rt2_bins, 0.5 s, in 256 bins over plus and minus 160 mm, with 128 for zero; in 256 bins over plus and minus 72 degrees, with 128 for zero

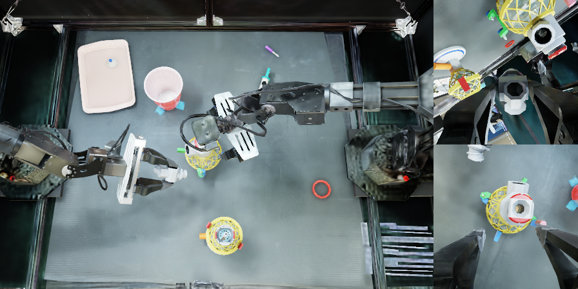R 19 -19 150, -12 46 -88, 92 39 8, 59. L -56 82 149, 3 -86 -50, 84 -25 49, 31. Camera -207 -15 934, 27 -1 -96, 0 -100 1

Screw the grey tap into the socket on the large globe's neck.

0 131 130 123 127 133 122 2 154 143 122 121 168 163 255
